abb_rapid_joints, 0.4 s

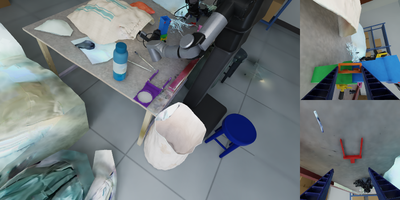R joints -64 -40 71 -58 -54 87 -134, 412 -375 69, -9 -45 -89, 99 -15 -2, 79. L joints -7 48 -19 -68 -28 -53 -45, 401 229 145, 63 -76 -18, -8 -29 95, 53. Camera -246 1158 868, 29 -51 -81, -72 -67 17
T_ROB_R: MoveAbsJ [-64.4,-40.4,71.0,-57.6,-53.5,86.9,-133.5], vmax, fine, tool0;
T_ROB_R: g_MoveTo 79.3;
T_ROB_L: MoveAbsJ [-7.1,47.9,-19.1,-68.2,-27.5,-53.4,-44.6], vmax, fine, tool0;
T_ROB_L: g_MoveTo 52.8;

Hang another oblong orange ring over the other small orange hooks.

T_ROB_R: MoveAbsJ [-64.8,-37.8,73.1,-54.6,-51.1,85.9,-133.8], vmax, fine, tool0;
T_ROB_R: g_MoveTo 80.2;
T_ROB_L: g_MoveTo 12.3;
